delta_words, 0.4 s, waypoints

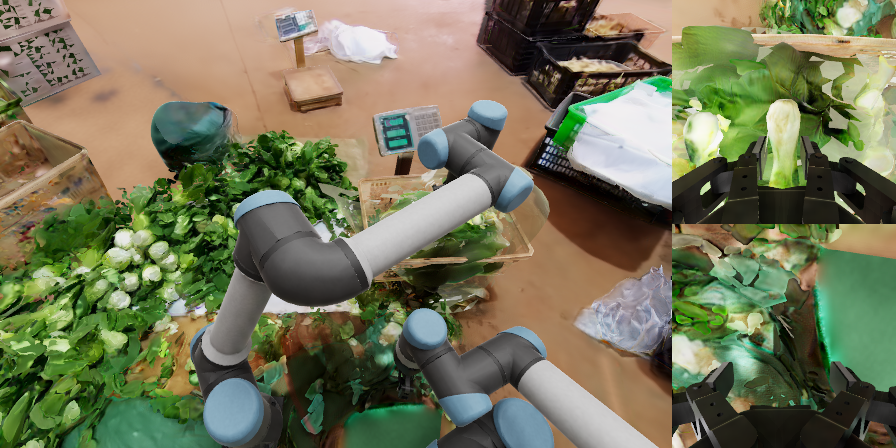R 160 863 228, 0 100 0, -17 0 -99, 85. L 311 643 595, -1 100 0, -100 -1 -7, 30. Camera 987, -1 77 64, 100 1 0

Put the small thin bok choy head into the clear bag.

R right 0 tipaway 0 open 1 L left 1 down 25 tipaway 0 close 30
